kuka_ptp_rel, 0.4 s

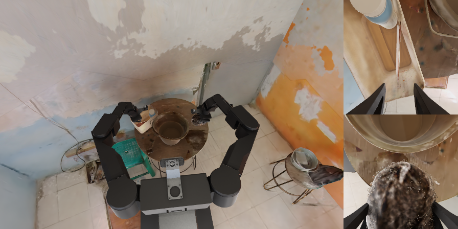R joints -76 36 82 -55 -43 73 33, 531 -229 215, 2 33 -94, 99 9 6, 71. L joints 77 -24 -96 39 64 -52 -46, 601 204 177, 12 -18 -98, -95 -31 -6, 37. Camera -164 7 1325, 56 -3 -83, -10 -99 -3

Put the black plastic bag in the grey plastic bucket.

R: PTP_REL {A1 -2.52, A2 -2.50, A3 3.37, A4 -3.04, A5 -10.25, A6 -4.61, A7 9.56}
R: GRIP(30.5)
L: GRIP(37.3)
